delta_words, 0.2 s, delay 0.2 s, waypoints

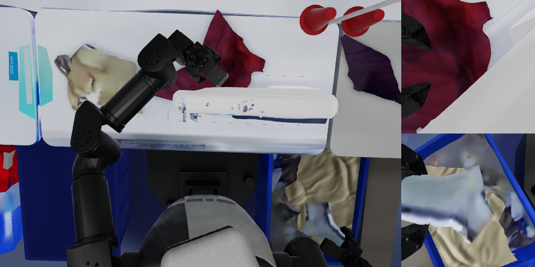R 562 1227 -683, 9 100 -5, 46 0 89, 64. L 31 1125 -10, 31 91 -27, -65 0 -76, 55. Camera 1176, 0 98 -20, 100 0 0

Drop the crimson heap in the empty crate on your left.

R left 1 down 17 near 5 tipaway 0 open 1 L left 2 down 6 near 4 tipaway 0 close 4
